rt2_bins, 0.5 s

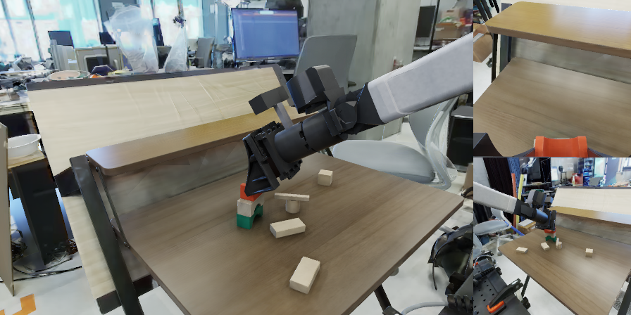R 661 68 81, 78 33 -52, 39 -92 0, 55. Camera 240 419 353, 76 -55 -36, -59 -80 -3

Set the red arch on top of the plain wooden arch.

0 128 128 128 128 128 128 104
